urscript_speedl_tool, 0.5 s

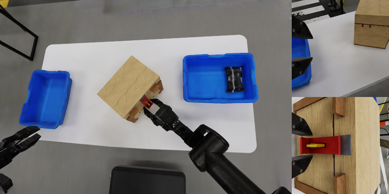R -117 771 155, -65 50 58, 67 0 75, 41. L -554 607 25, 32 75 58, -37 67 -65, 38. Camera 855, -17 96 24, 99 17 0

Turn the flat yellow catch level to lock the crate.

speedl(in_tool([0.036, 0.002, -0.046, 0.02, -0.01, 0.00]), a=5) # right
rq_move(152) # right
speedl(in_tool([0.000, 0.000, 0.000, 0.00, 0.00, 0.00]), a=5) # left
rq_move(161) # left
